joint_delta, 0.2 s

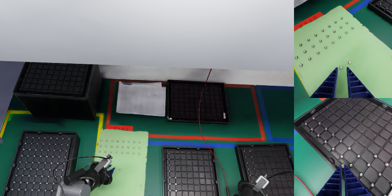R joints 17 -26 -15 -120 -6 64 -49, 293 -508 72, 52 -46 -71, -67 -75 0, 7. L joints 6 21 4 -120 45 67 126, 360 187 76, 55 -45 -71, -64 -77 -1, 20. Camera 66 33 1302, 50 -1 -87, 3 -100 2

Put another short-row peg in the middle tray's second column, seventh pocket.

R501466468549452462483496 L504477473527474471513499
